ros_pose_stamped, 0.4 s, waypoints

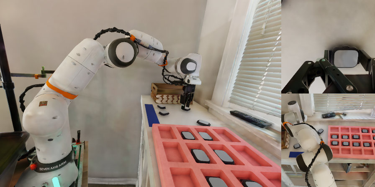R 724 62 19, -1 -1 -100, 95 32 -2, 59. Camera 150 -474 286, 39 89 -26, 92 -38 7
pose: {position: {x: 0.7237, y: 0.0621, z: 0.0188}, orientation: {x: -0.583, y: -0.812, z: 0.008, w: 0.003}}
gripper: {position: 0.0595}

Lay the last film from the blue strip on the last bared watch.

pose: {position: {x: 0.7264, y: 0.0616, z: 0.0246}, orientation: {x: -0.583, y: -0.812, z: 0.003, w: 0.001}}
gripper: {position: 0.0591}
